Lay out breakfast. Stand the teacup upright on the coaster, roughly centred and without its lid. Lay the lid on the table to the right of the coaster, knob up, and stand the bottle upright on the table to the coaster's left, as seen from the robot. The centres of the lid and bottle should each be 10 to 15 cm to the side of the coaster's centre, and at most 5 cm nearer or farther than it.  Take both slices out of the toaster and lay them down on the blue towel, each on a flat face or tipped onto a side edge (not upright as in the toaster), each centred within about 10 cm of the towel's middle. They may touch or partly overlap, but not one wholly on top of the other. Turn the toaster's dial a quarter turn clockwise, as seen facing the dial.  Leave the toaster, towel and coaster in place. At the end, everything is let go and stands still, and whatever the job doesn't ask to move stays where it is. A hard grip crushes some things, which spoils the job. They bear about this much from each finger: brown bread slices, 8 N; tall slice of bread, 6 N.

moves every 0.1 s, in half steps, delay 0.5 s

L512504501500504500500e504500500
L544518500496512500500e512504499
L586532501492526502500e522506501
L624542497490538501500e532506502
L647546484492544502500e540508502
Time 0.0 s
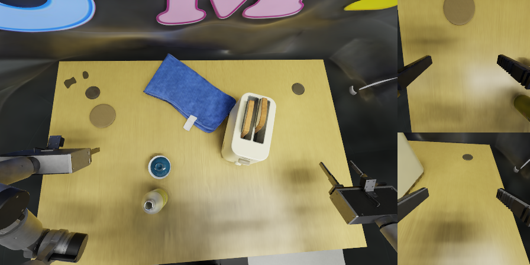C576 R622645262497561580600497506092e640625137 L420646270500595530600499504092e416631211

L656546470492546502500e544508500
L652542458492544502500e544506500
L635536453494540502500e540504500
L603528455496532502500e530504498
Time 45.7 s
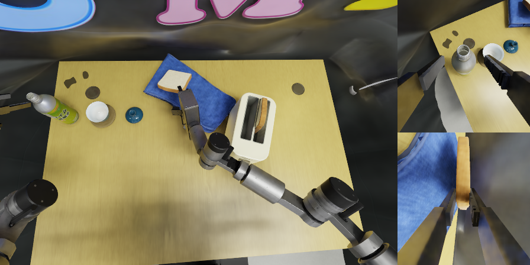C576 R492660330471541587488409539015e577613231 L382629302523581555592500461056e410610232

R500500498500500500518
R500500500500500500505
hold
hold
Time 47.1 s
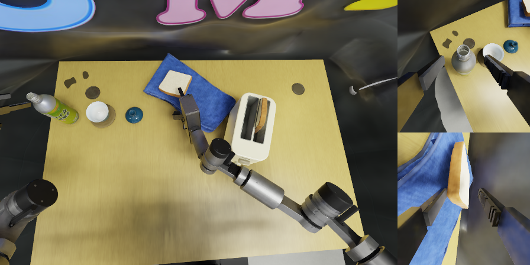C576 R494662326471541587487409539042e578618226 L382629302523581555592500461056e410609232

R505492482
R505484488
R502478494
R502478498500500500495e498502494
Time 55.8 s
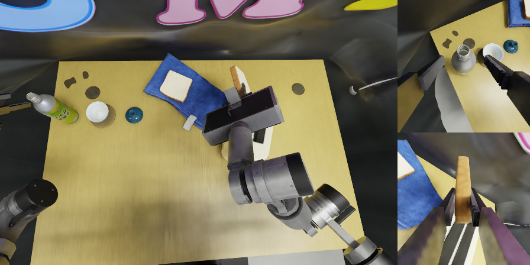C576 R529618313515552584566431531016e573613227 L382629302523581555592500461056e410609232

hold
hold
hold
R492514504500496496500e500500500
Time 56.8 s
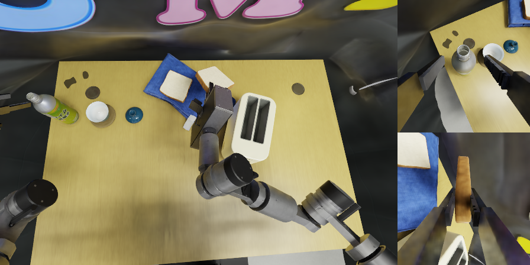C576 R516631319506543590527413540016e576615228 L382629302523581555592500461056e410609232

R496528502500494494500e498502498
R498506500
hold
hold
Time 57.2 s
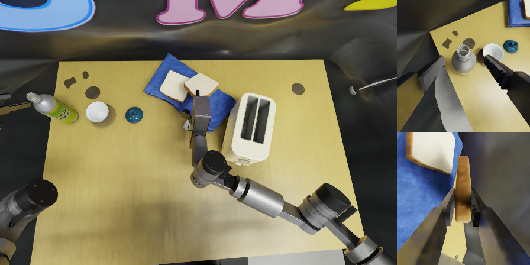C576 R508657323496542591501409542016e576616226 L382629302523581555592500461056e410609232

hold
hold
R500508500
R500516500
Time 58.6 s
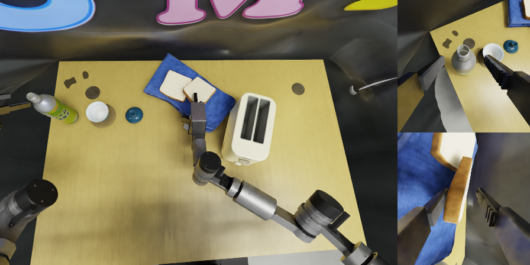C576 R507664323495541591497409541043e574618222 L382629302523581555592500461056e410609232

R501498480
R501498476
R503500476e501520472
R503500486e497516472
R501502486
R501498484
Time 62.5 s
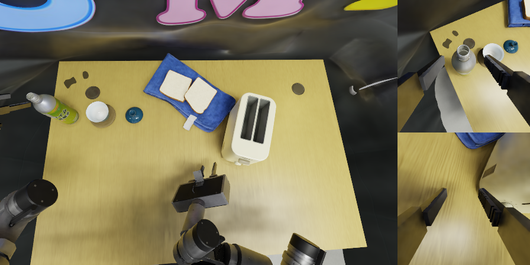C576 R521670260525575561586454521043e566625192 L382629302523581555592500461056e410609232

R599524483515540483500e499502480
R615518478523546479500e503506474
R603508475523540479500e499502476
R567500482517524485500e499502484
R526500491506508492500e500502492
R504500498
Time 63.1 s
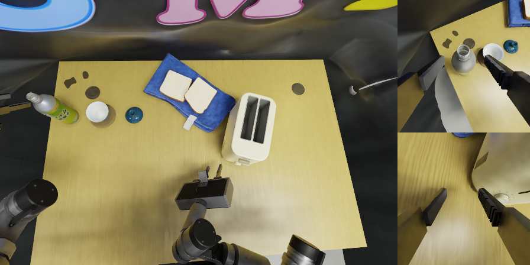C576 R532673258540570560585448503043e566626190 L382629302523581555592500461056e410609232

hold
hold
hold
R502500506
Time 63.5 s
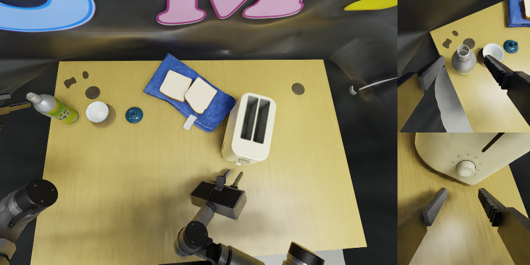C576 R547674255558557558578440480043e566626187 L382629302523581555592500461056e410609232

R503498510
R505498512
R503498510
R504500506
R502500506
R502500508
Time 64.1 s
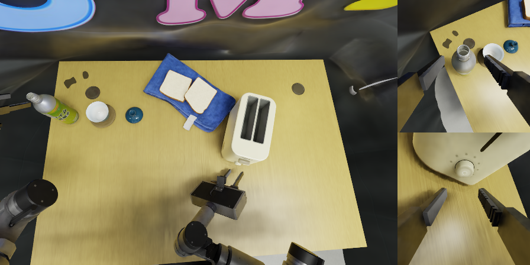C576 R547674255558557558577440481043e566626187 L382629302523581555592500461056e410609232

R502500508
R502500508
R504500508e505502516
R502500506e507502516
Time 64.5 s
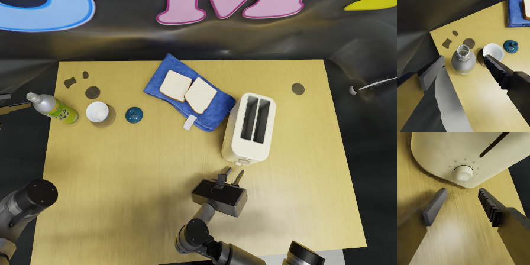C576 R548674257559557558577440481043e567626188 L382629302523581555592500461056e410609232

R502498506
R502498506
R502500506
R502500508
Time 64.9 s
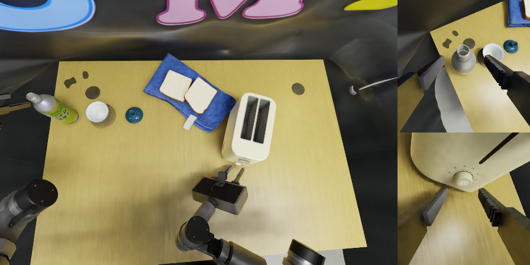C576 R548674258559557558577440481043e567626189 L382629302523581555592500461056e410609232

R502500508
R502500506
hold
R500500502500500500470
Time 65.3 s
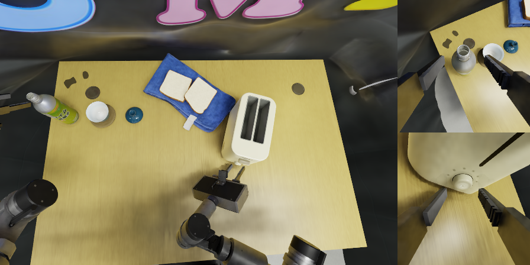C576 R549673260559557558577440481043e568627191 L382629302523581555592500461056e410609232

R500500500500500500470
R500500500500500500479
R500500500500500500488
R500500500500500500488
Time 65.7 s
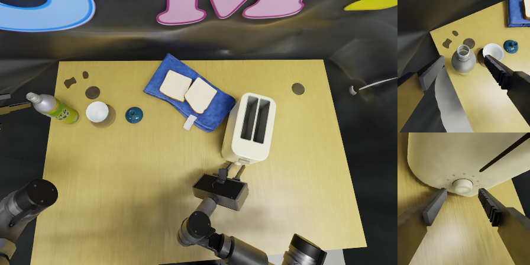C576 R549673261559557558577440481043e568627192 L382629302523581555592500461056e410609232

R500500500500500500488
R500500500505500516490
R498502500508500532490
R500504500510500537490
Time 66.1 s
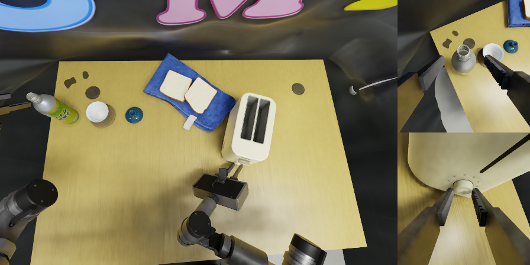C576 R549673261558557558578440481025e570628191 L382629302523581555592500461056e410609232

R500502500510500537490
R500502502510500537490
R500502500508500536490
R500504500508500536490
R500504500510500537490
R500502500510500537490
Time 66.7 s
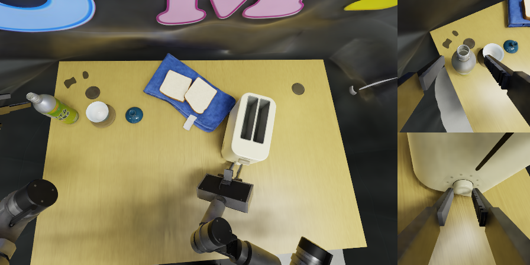C576 R548673261543565562590462477025e578633187 L382629302523581555592500461056e410609232

R498502500510500537490
R498502500508500536490
R498502500508500536490
R500502500510500537490
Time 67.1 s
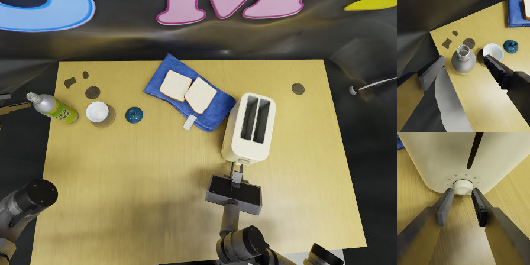C576 R548673261524570567596490476025e589639181 L382629302523581555592500461056e410609232

R500500500510500537490
R500500500510500537490
R498500500510498537490
R498502500508498534490
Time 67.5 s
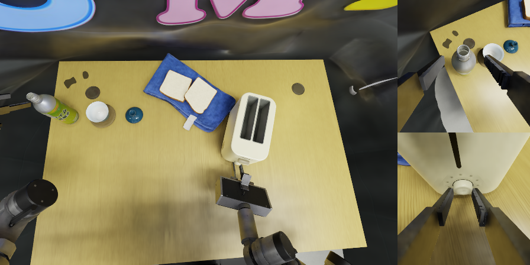C576 R547673261505569572595519475025e602642175 L382629302523581555592500461056e410609232

R500500500508498534490
R500500500510500535490
R500500500510500535490
R500500498510498535490e559486481
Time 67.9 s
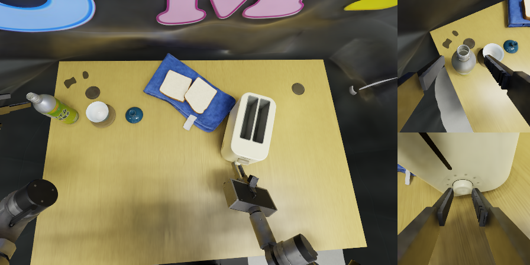C576 R547673262486562577585547477025e617643170 L382629302523581555592500461056e410609232

R500500498510498537490
R500500500505500520490
hold
hold
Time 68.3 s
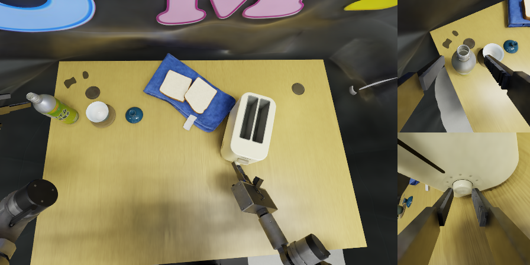C576 R546673262471551581570569481025e630641166 L382629302523581555592500461056e410609232

hold
hold
R500500500500500500521
R500500500500500500521
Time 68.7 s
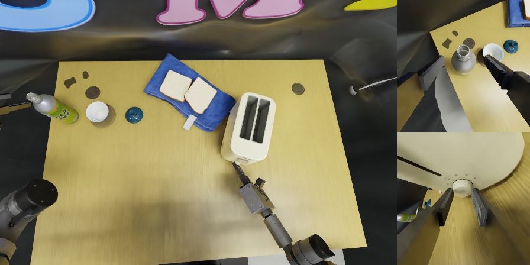C576 R546673262463543582558580485025e637639163 L382629302523581555592500461056e410609232

R500500500500500500514
hold
hold
hold
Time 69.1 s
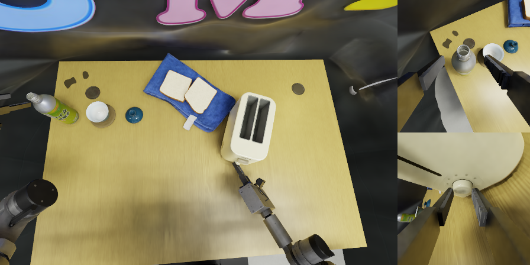C576 R546673262463543582558580485031e637639163 L382629302523581555592500461056e410609232

hold
R499496490
R497492484
R497496488
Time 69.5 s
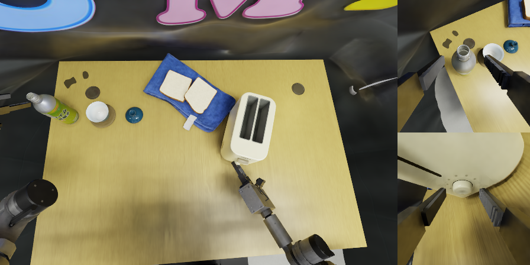C576 R546673262463543582558580485045e637639162 L382629302523581555592500461056e410609232

R497492488
R495486482
R495484482
R495484484
R495482484
R495480484
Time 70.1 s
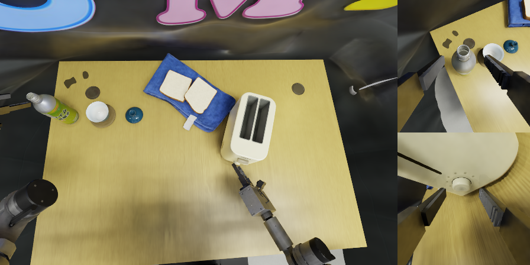C576 R546672260464543583558580484045e637639160 L382629302523581555592500461056e410609232

R497482484
R497482484
R497490490
hold
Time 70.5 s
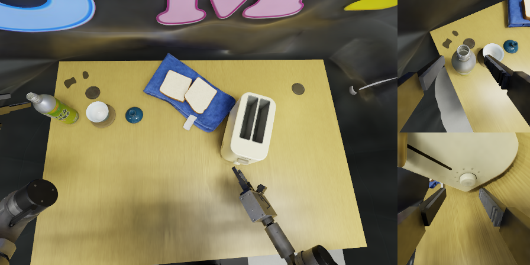C576 R545669256464543583559580484045e636638158 L382629302523581555592500461056e410609232

hold
hold
hold
hold
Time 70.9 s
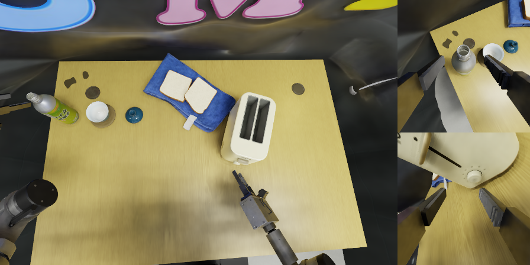C576 R544665253463543583558580485045e636638156 L382629302523581555592500461056e410609232

hold
hold
hold
hold
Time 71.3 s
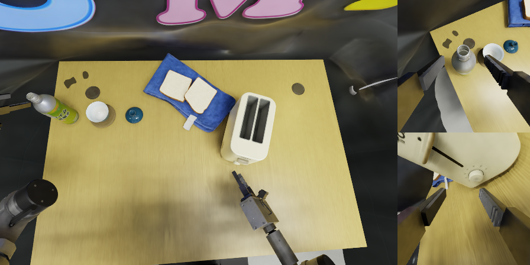C576 R544665253463543583558580485045e636638156 L382629302523581555592500461056e410609232

hold
hold
hold
hold
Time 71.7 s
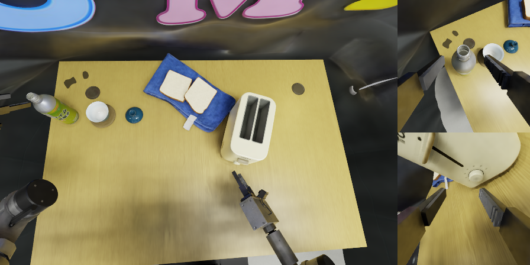C576 R544665253463543583558580485045e636638156 L382629302523581555592500461056e410609232

done
